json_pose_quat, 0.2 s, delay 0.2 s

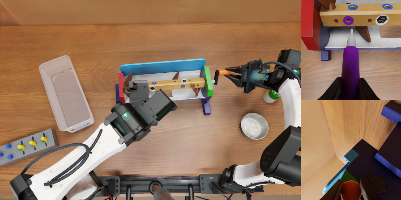R 384 -257 204, 50 67 -55, -71 -5 -71, 21. L 236 67 239, 48 3 -88, 3 -100 -2, 19. Camera 29 40 917, 33 -1 -94, -2 -100 1
{"right": {"position": [0.384, -0.257, 0.204], "rotation": [0.476, -0.724, 0.500, -0.017], "gripper": 0.021}, "left": {"position": [0.236, 0.067, 0.239], "rotation": [0.013, -0.969, -0.015, -0.247], "gripper": 0.019}}

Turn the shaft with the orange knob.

{"right": {"position": [0.399, -0.254, 0.165], "rotation": [0.470, -0.720, 0.511, -0.006], "gripper": 0.010}, "left": {"position": [0.217, -0.028, 0.287], "rotation": [-0.100, -0.960, -0.134, -0.223], "gripper": 0.005}}
